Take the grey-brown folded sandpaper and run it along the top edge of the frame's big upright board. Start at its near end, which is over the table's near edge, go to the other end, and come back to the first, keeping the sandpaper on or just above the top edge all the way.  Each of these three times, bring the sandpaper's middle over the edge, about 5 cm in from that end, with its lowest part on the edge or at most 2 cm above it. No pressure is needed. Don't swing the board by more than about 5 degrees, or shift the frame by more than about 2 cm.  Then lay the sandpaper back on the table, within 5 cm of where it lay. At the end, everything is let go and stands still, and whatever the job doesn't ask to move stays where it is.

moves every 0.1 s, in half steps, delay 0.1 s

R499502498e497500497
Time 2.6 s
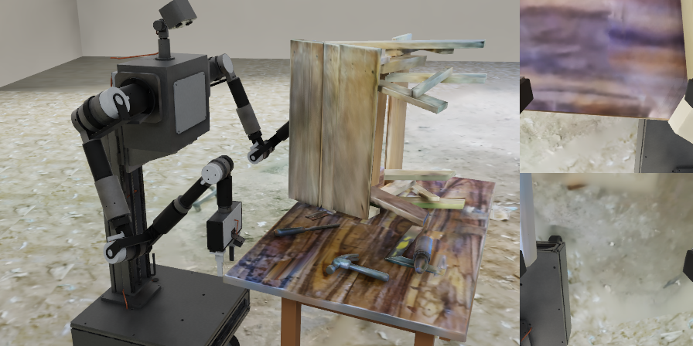C520 R479698592500600499469499405082e416685602 L571695782503600498466499406082e508679812

R496506495501498497500e485502493
R496510484498494494500e471502485
R495516474497492492500e458502477
R493518469496490489500e446502468
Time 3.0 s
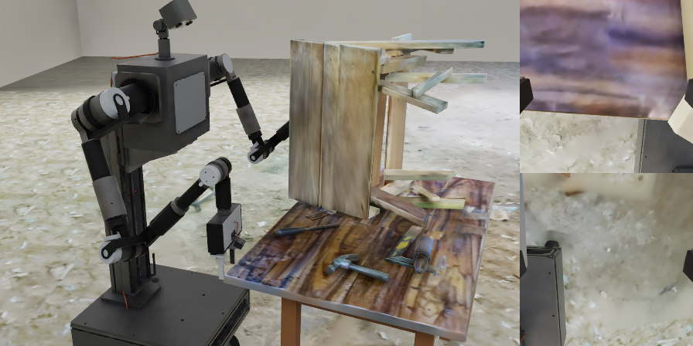C520 R480699589504600497472498404082e413685599 L571695782503600498466499406082e508679812

R491520463495488487500e433498462
R488520462495484487500e424494455
R486516462495482485500e417488451
R487514464496482482500e406480447
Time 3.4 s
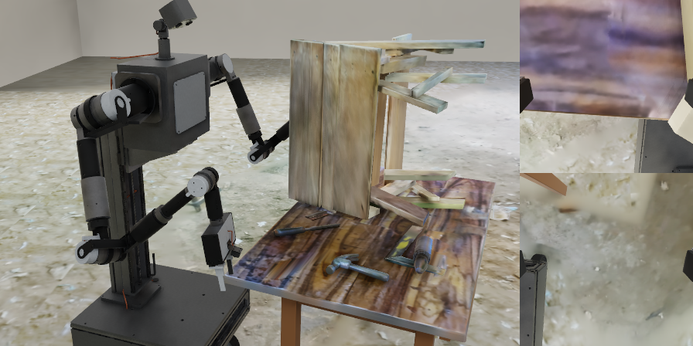C520 R480703580516599494483497402082e399684590 L571695782503600498466499406082e508679812

R484510467496480482500e401470444
R480502475496478484500e398460441
R479496484500478483500e395448440
R479490495501476480500e392436443
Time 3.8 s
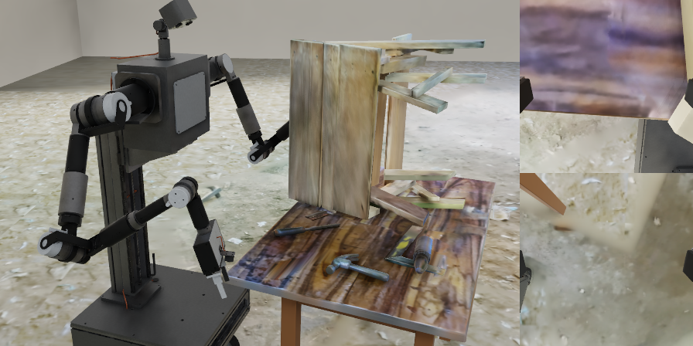C520 R479703574532595495499495400082e378676578 L571695782503600498466499406082e508679812

R474484505502476482500e395426444
R473476514505478483500e403414444
R474468522509478484500e410402445
R473462531511480483500e420392448
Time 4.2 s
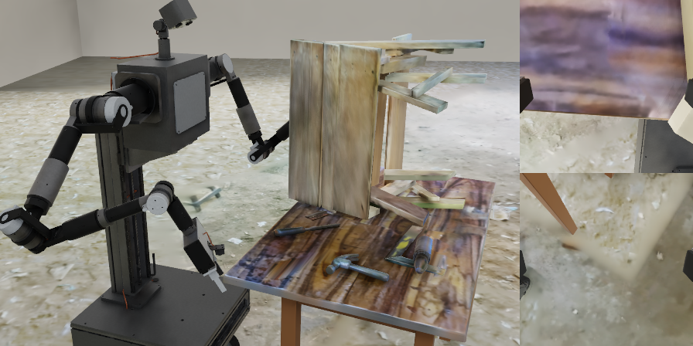C520 R477699575546589503514496401082e359662567 L571695782503600498466499406082e508679812

R475458537512484485500e430384453
R477454542513486489500e445378454
R481450543515488488500e457376458
R483450542516490490500e468374465
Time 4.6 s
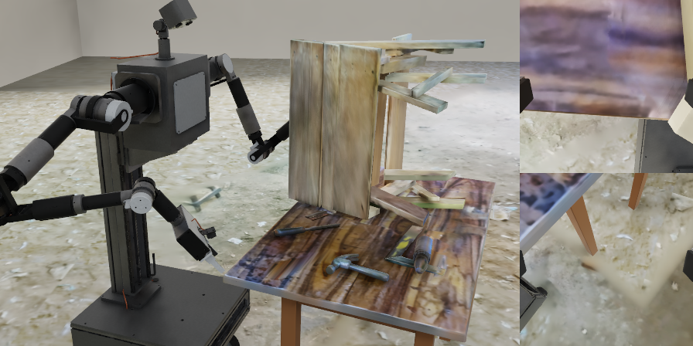C520 R475687584558579520528504404082e344635555 L571695782503600498466499406082e508679812

R486452539516494492500e482376468
R494452536516498492500e494380472
R497456533515502495500e506386476
R499462528514502497500e516392479
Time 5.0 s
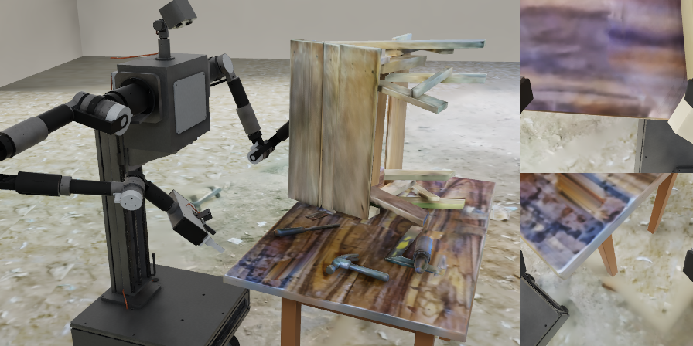C520 R474676592564570531531513406082e340609549 L571695782503600498466499406082e508679812

R505464515511504496500e519404489
R504476522515506501500e528410488
R504480516510506503500e530422489
R505484513507506502500e530434494
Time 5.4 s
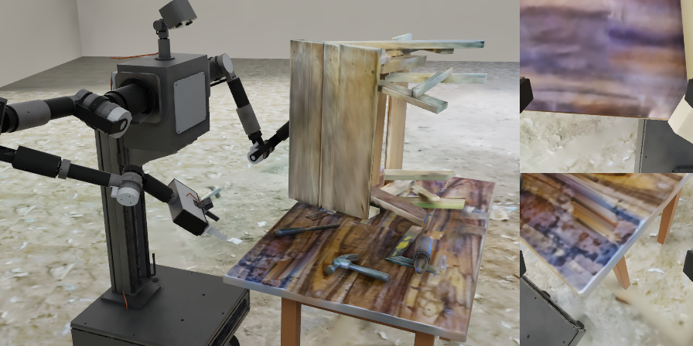C520 R477668595568565534528520406082e345589545 L571695782503600498466499406082e508679812

R506488511506506500500e528446494
R503494509504506501500e524460496
R503496508e518472498
R499498509503500503500e512484498
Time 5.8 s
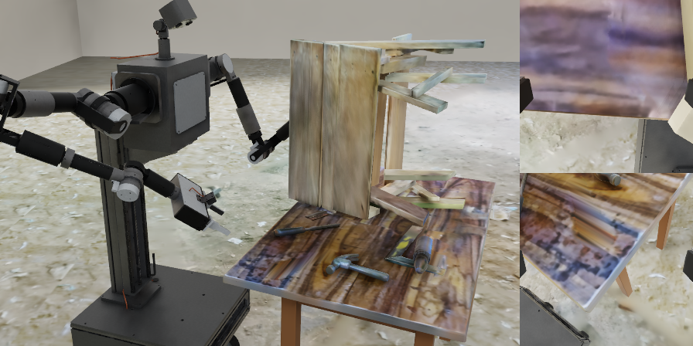C520 R479665595570563532523522405082e350578544 L571695782503600498466499406082e508679812

R496500508e504496499
R496502508
R498502507
R498500507
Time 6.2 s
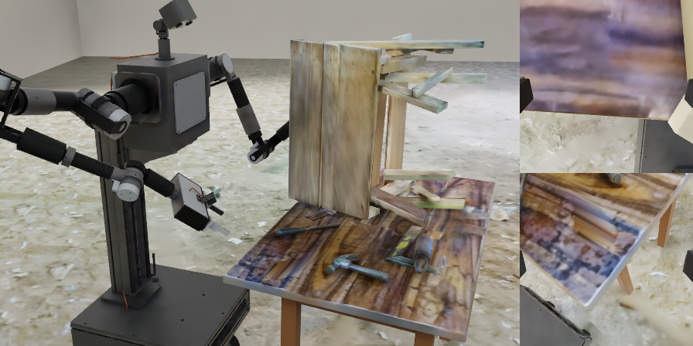C520 R479665595570564532523523405082e351576544 L571695782503600498466499406082e508679812

R497500510
R498500505
hold
hold
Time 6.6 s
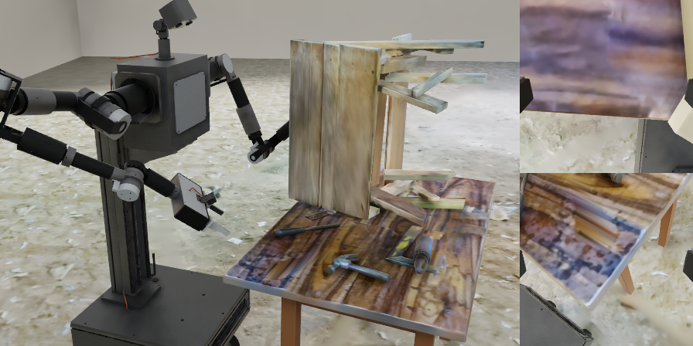C520 R479665596570564533523523405082e351576544 L571695782503600498466499406082e508679812

hold
R500502500e504498499
R503504497496498501500e514488497
R506508494489496506500e530476494
R511512494486492507500e546468492
R518516496484490508500e564464490
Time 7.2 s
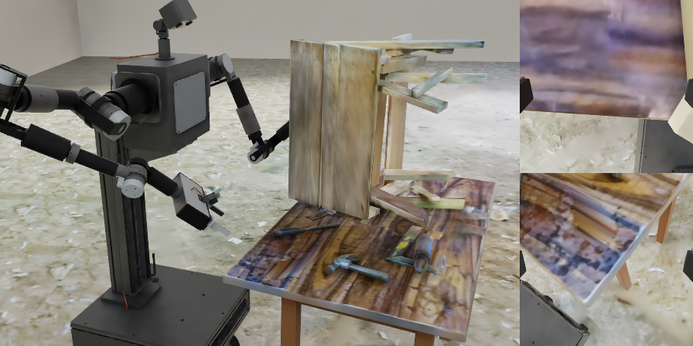C520 R479666596568566532524521405082e354574544 L571695782503600498466499406082e508679812

R526522501483488511500e583462487
R536526512482484509500e600468487
R546532526481482507500e615480488
R557538545483478506500e631494491
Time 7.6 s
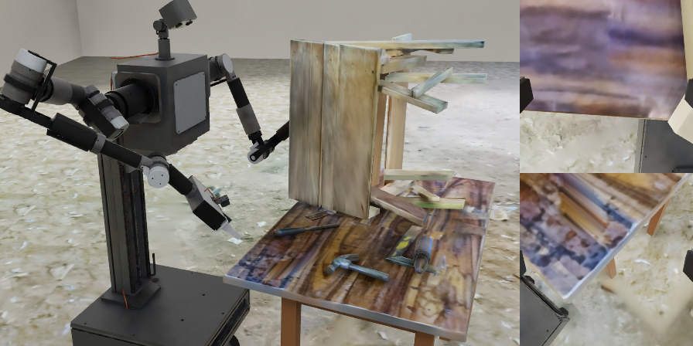C520 R486670597560575528533508406082e375567541 L571695782503600498466499406082e508679812

R567540567489478504500e640512494
R574542588494480500500e645534501
R578544610499480498500e644556505
R577544632505482496500e641576513
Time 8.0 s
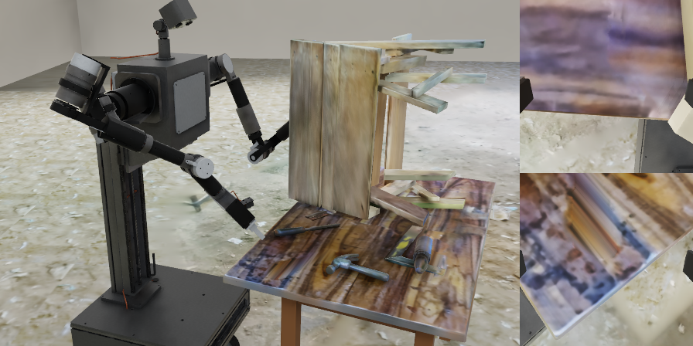C520 R502679612555578530547501412082e404571541 L571695782503600498466499406082e508679812

R576538647512486493500e629594522
R571530655518490491500e615606529
R562522654521494493500e598612537
R556512648523496494500e581612541
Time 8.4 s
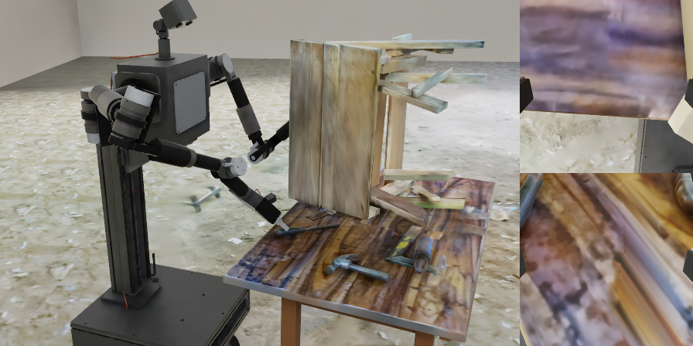C520 R519685642556571542554506416082e430590545 L571695782503600498466499406082e508679812

R548504634525500493500e562608542
R539498614524504496500e547596541
R531494591520504497500e533580537
R521494565516504496500e520558527
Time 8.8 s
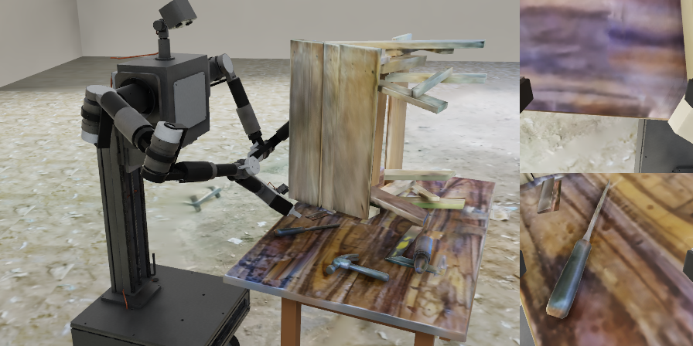C520 R529685668560560552554517418082e443611553 L571695782503600498466499406082e508679812

R512496538510502498500e510534516
R503500514e504512505
hold
hold
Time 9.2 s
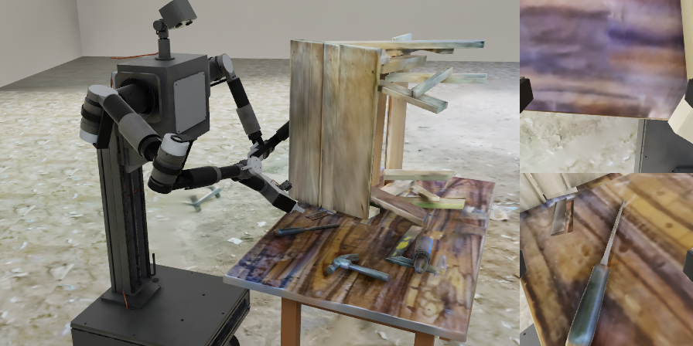C520 R532684674562557554553521418082e446619558 L571695782503600498466499406082e508679812

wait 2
R514510521499498496500e514520516
R549540570493492486500e541572560
R577572632489488476500e559632615
R578592676491488476500e550668663
R557594688493492481500e524668685
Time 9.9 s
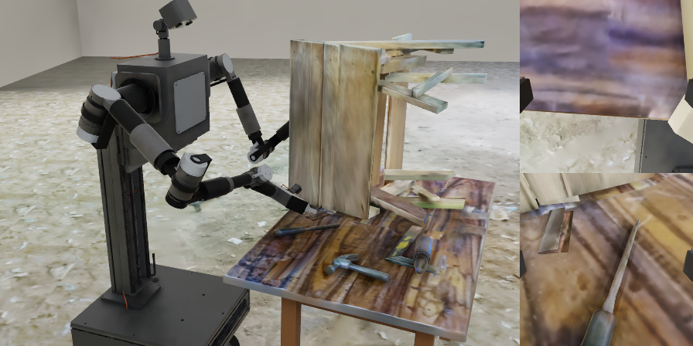C520 R545695692566551555560508420082e453636574 L571695782503600498466499406082e508679812

R532584665494498489500e499636673
R510554609e491582616
R496520548e494532547
R497504510
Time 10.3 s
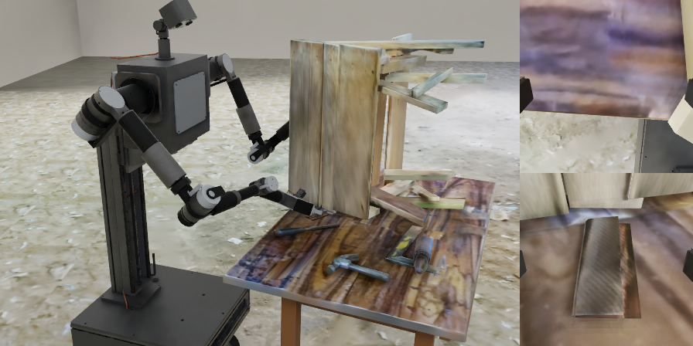C520 R551709721568548554562500422082e455661603 L571695782503600498466499406082e508679812

hold
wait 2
R510508503499500498495
R517516507499502498495
R517520507499502498494
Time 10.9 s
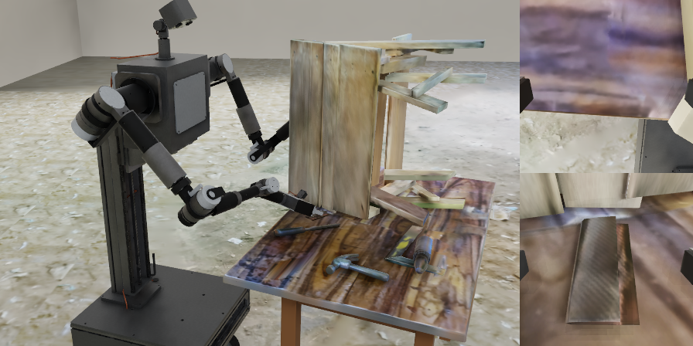C520 R553711721569548553561499421079e455662605 L571695782503600498466499406082e508679812

R517520507500500500494
R510512505500500500494
R503508501500500500494
R498512501500500500494
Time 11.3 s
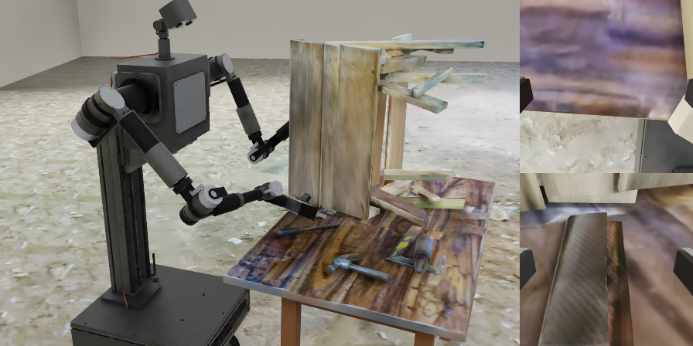C520 R556714722570548553561499421071e455662608 L571695782503600498466499406082e508679812

R500514500500500500494
R499514503500500500494
R501508502500500500494
R498502501500500500494
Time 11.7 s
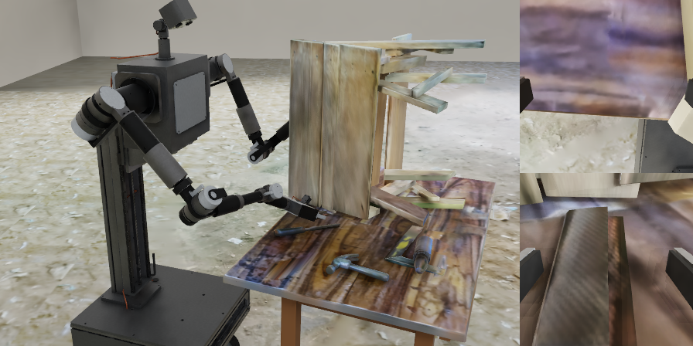C520 R556716722570547553561498421064e455663608 L571695782503600498466499406082e508679812

R500500500500500500494
R500500500500500500494
R500498500500500500494
R500500500500500500494
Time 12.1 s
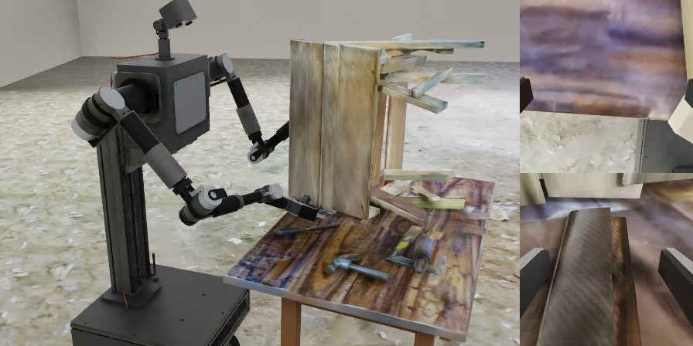C520 R556716722570547553561499421055e455663609 L571695782503600498466499406082e508679812

R500500500500500500494
R500500500500500500494
R500500500500500500494
R498500501500500500494
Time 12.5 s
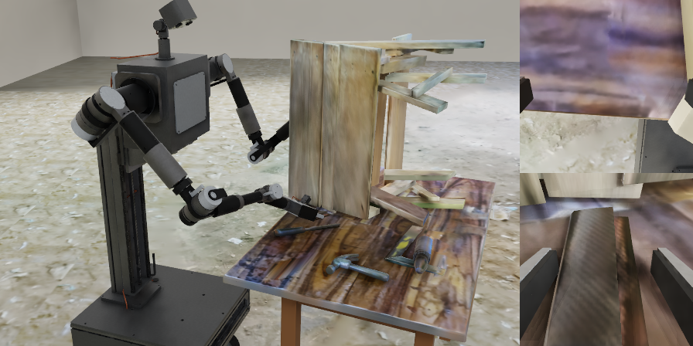C520 R556716722570547553561499421047e455663609 L571695782503600498466499406082e508679812

R500500500500500500494
R500500500500500500494
R500500500500500500494
R500500500500500500495
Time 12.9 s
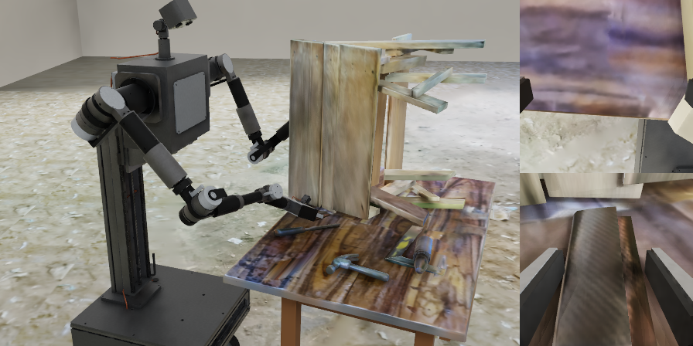C520 R556716722570547553561499421041e455663609 L571695782503600498466499406082e508679812

R500500500500500500495
R494492494500500500507
R489484487
R491486488
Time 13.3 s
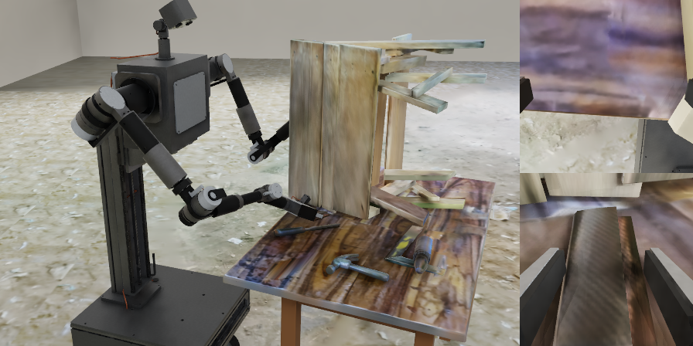C520 R555715721570547553561498421040e454663608 L571695782503600498466499406082e508679812

R492484490
R490480489
R489478487
R490478489
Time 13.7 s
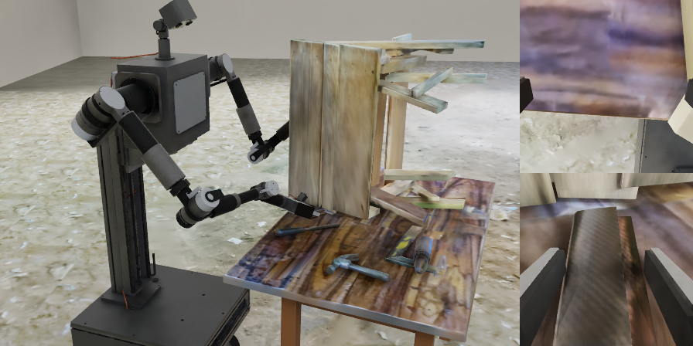C520 R552712719570548553561498421040e453663604 L571695782503600498466499406082e508679812

R490478489
R490476489
R493486492
R493486492
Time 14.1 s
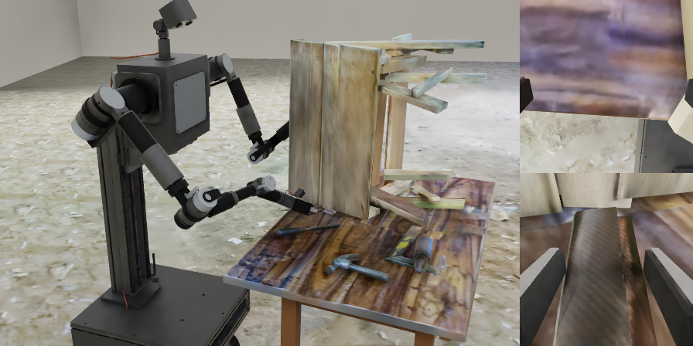C520 R550708717570548553561498421040e452662600 L571695782503600498466499406082e508679812

R490480491
R490476489
R490478489
R490478489
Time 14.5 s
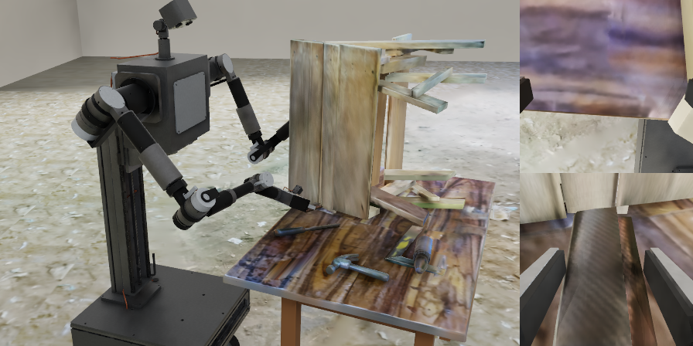C520 R548704715570548553561498421040e452661597 L571695782503600498466499406082e508679812

R490478489
R495486491
R499496496
hold
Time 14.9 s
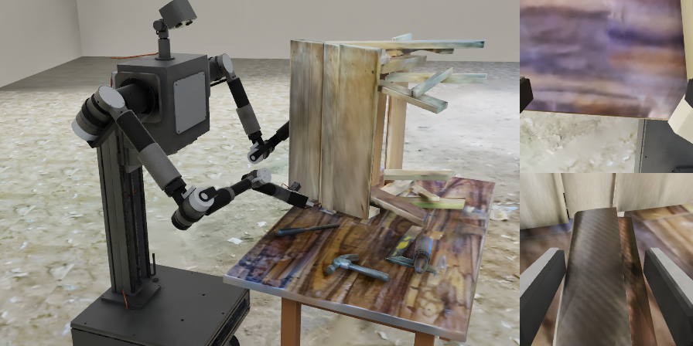C520 R546700713570548553561498421040e452659594 L571695782503600498466499406082e508679812

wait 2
R509494495e504494499
R531478480501506502500e514484497
R558452460499512504500e523472494
R578426444499514504500e531460491
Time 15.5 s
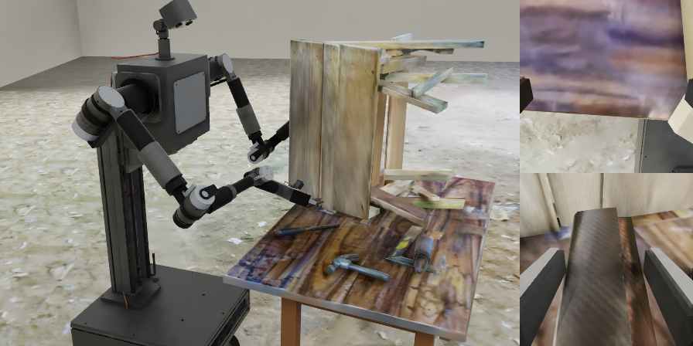C520 R550696711571549551559500419040e454657594 L571695782503600498466499406082e508679812

R593398433502516506500e538446488
R599372426505516507500e542434487
R595344427508514505500e546424486
R582320432511512507500e544414486
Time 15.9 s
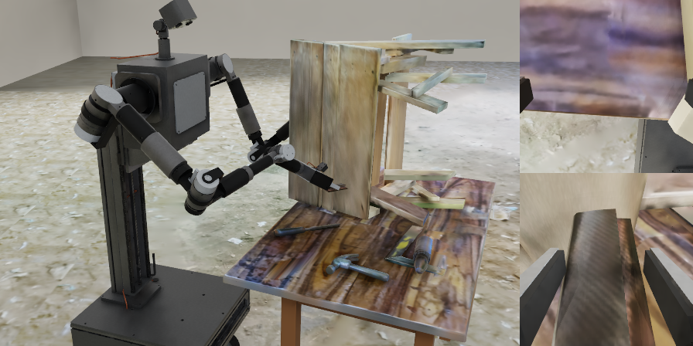C520 R569673696573552544549505413040e462645591 L571695782503600498466499406082e508679812

R566298440513506506500e544406486
R545278454517500505500e538400488
R519266465518496502500e535398490
R494258479519490500500e527398492
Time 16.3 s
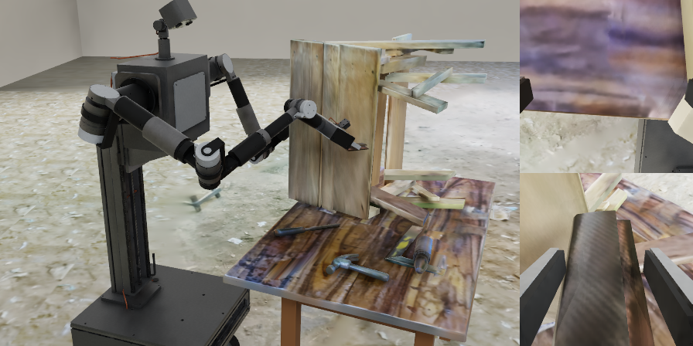C520 R581630685571552548546518413040e470625589 L571695782503600498466499406082e508679812

R472262487518484498500e521400494
R452272496518480496500e516404496
R437290502514478493500e510412498
R430318502512478491500e506422498
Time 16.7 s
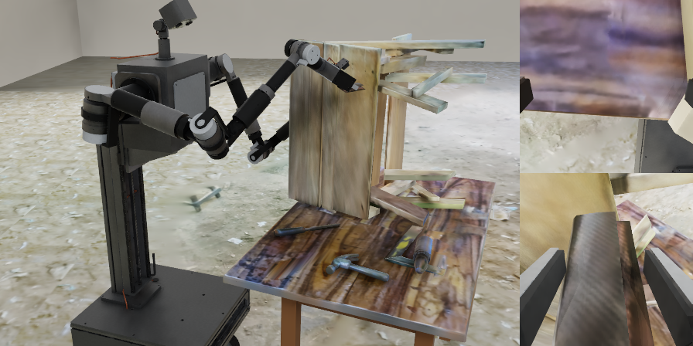C520 R573581683564544563557528423040e474605587 L571695782503600498466499406082e508679812

R435352502510480492500e502436499
R448392502506486494500e501454502
R468440501503492497500e501472502
R489476500e500488500
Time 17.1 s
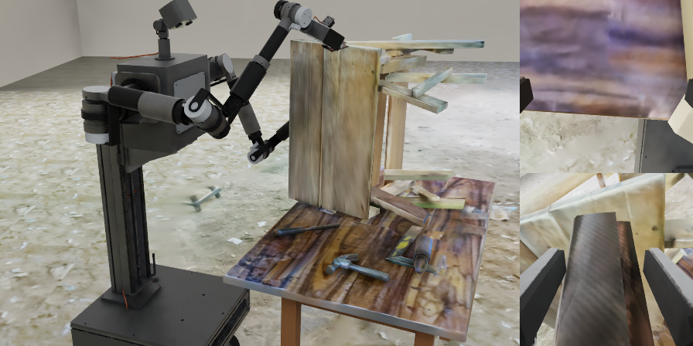C520 R560553684557537574568530433040e475593587 L571695782503600498466499406082e508679812

R498496501
hold
hold
hold
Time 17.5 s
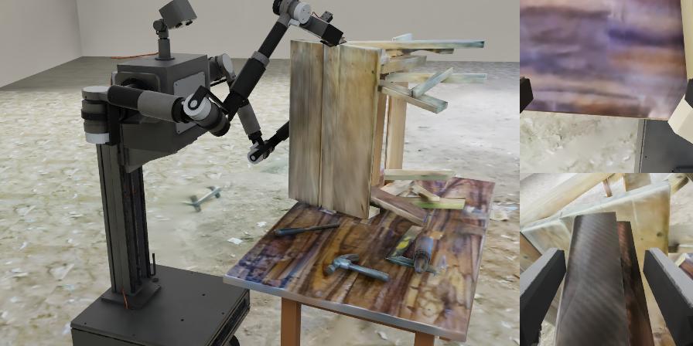C520 R559551683556536574568530434040e475591587 L571695782503600498466499406082e508679812

hold
R500500500500500500507
hold
R500500500500500500507
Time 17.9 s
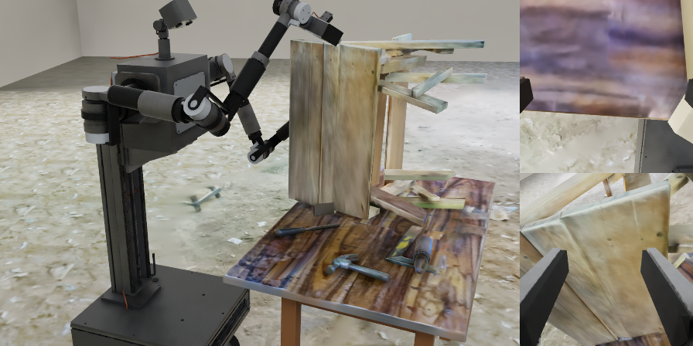C520 R559551683556536574568530434037e475591587 L571695782503600498466499406082e508679812

hold
R500500500500500500507
hold
R500500500500500500507
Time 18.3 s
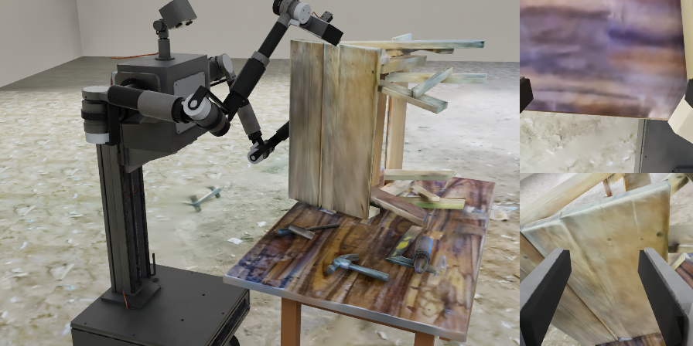C520 R559551683556536574568530434034e475591587 L571695782503600498466499406082e508679812

hold
R500500500500500500507
hold
R500500500500500500507
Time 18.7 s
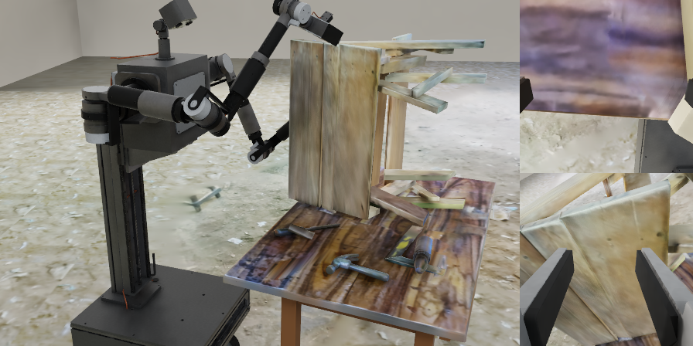C520 R559551683556536574568530434032e475591587 L571695782503600498466499406082e508679812

hold
R500500500500500500507
hold
R500500500500500500507
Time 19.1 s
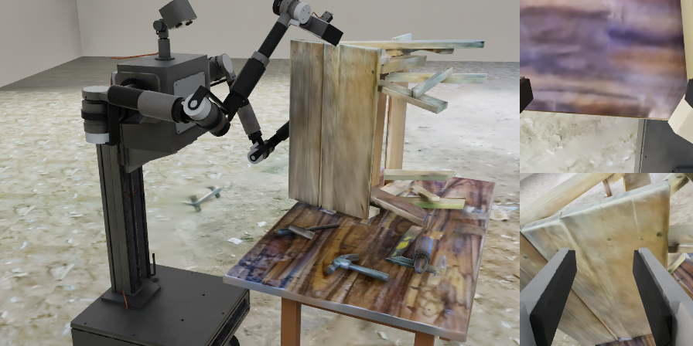C520 R559551683556536574568530433029e475591587 L571695782503600498466499406082e508679812

hold
R500500500500500500507
hold
R500500500500500500507
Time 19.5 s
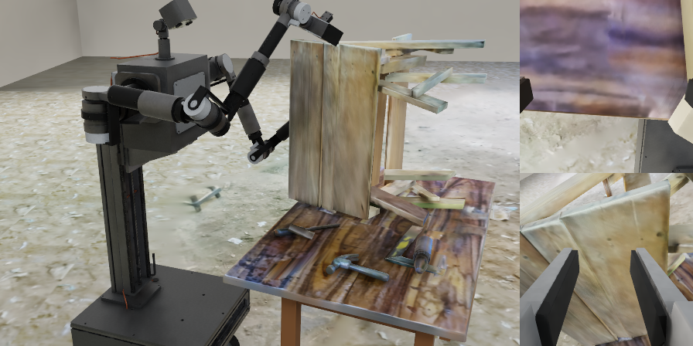C520 R559551683556536574568530433026e475591587 L571695782503600498466499406082e508679812

hold
R500500500500500500507
hold
R502500499500500500507
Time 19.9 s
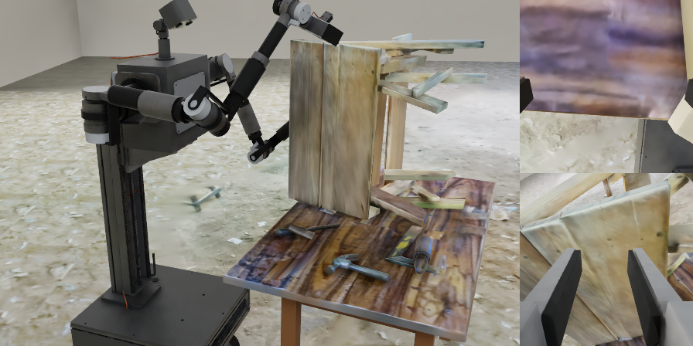C520 R559551683556536574568530433023e475591587 L571695782503600498466499406082e508679812

hold
R494500532496500499507e508488516
R482500611485502499500e524458561
R461500697475502496507e538422616
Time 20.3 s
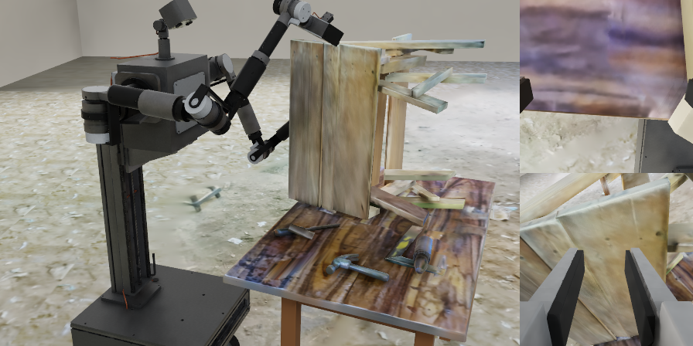C520 R560552688558539572567528431020e476588592 L571695782503600498466499406082e508679812

R434504747468502488500e533402652
R417512747466504482507e519402663
R416516705472504480500e502418646
R441514630484502485507e495450593
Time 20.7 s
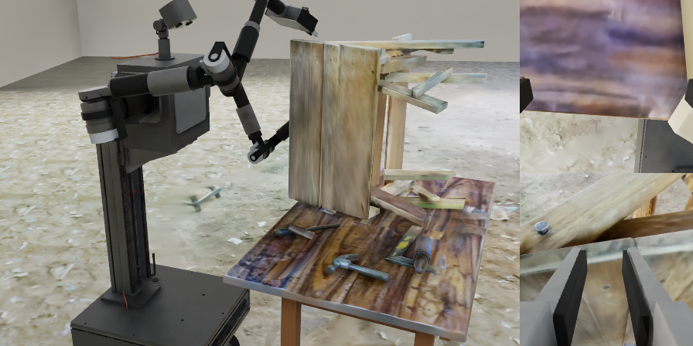C520 R546553736564548560566506425018e482571619 L571695782503600498466499406082e508679812

R474506552494500494500e496480537
R495502508497500499507
hold
R501500502500500500507
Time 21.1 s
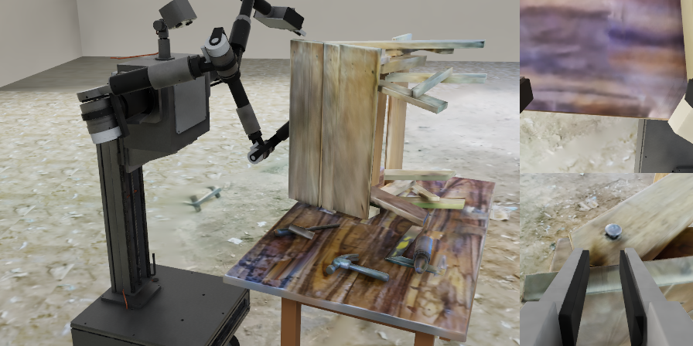C520 R540555748567548557566499425015e481565629 L571695782503600498466499406082e508679812

hold
R500500500500500500507
hold
R500500500500500500507
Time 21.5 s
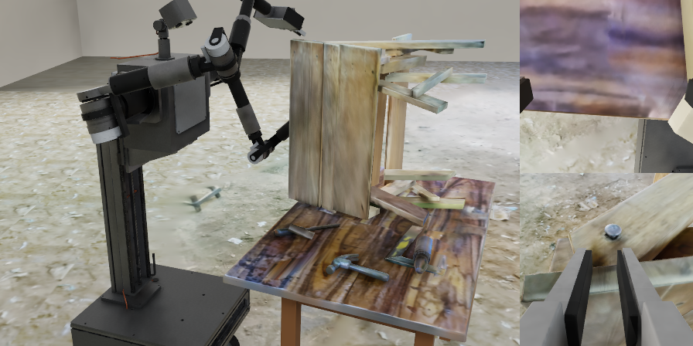C520 R540555748567548557566499425012e481565629 L571695782503600498466499406082e508679812

hold
R500500500500500500507
hold
R502500499500500500507
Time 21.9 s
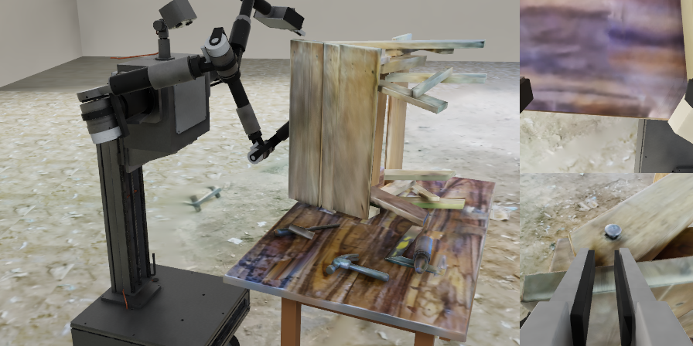C520 R540555748567548557566499425009e481565629 L571695782503600498466499406082e508679812

hold
R500500500500500500507
hold
R500500500500500500507
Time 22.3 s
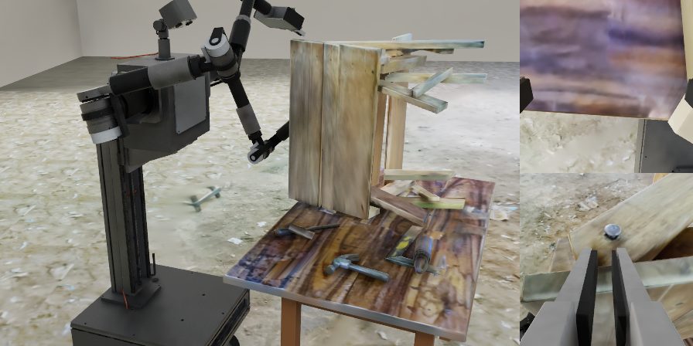C520 R540555748567548557566499425007e481565629 L571695782503600498466499406082e508679812

hold
R500500500500500500507
hold
R500500500500500500507
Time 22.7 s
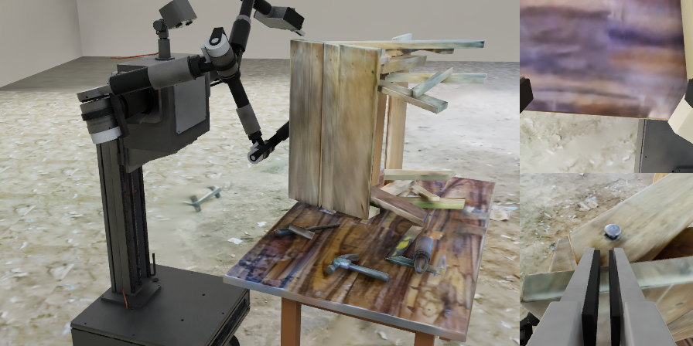C520 R540555748567548557566499425004e481565629 L571695782503600498466499406082e508679812

hold
R500500500500500500507
hold
R500500500500500500507
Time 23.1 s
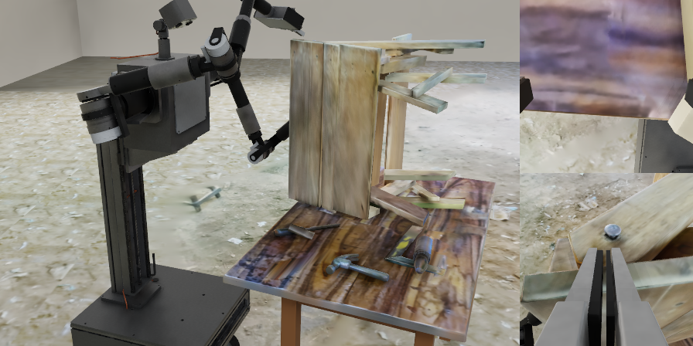C520 R540555748567548557566499425001e481565629 L571695782503600498466499406082e508679812

hold
hold
hold
R495502493504504501500e503510497
R487502477513512500500e510536488
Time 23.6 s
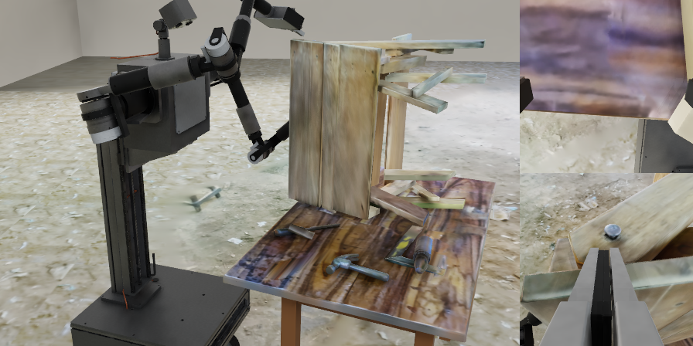C520 R540555748567547557565499424000e481567629 L571695782503600498466499406082e508679812

R483502457521520499500e517562481
R479492442529524498500e517574477
R482486438532522495500e513572478
R489488457522514496500e507548485
